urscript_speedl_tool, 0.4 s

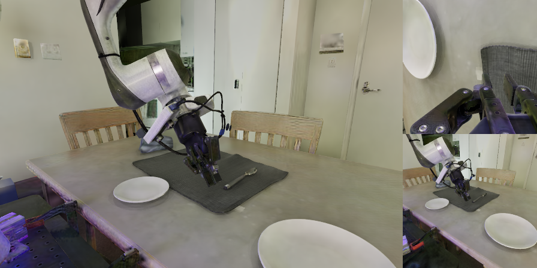R 28 238 506, 41 75 -51, -51 66 56, 22. Camera 296, 0 24 97, 100 0 0

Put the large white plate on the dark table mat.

speedl(in_tool([0.020, -0.085, 0.103, 0.19, 0.00, 0.00]), a=5)
rq_move(191)
